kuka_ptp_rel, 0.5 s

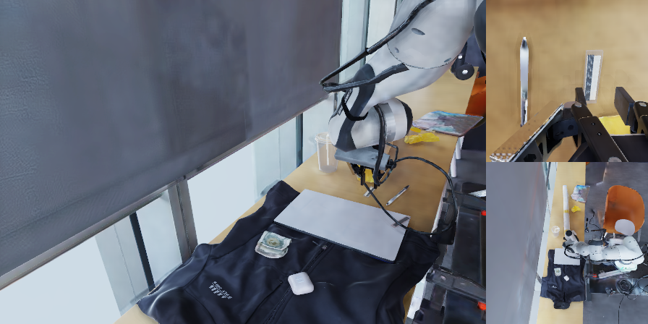R joints 20 72 -43 -98 59 150 40, 575 -288 31, 1 -25 -97, 100 -4 2, 35. Camera 338 604 514, 58 -71 -41, -79 -60 -7

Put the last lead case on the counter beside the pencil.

PTP_REL {A1 9.71, A2 -4.83, A3 -2.57, A4 -10.81, A5 0.53, A6 -0.80, A7 7.20}
GRIP(34.2)
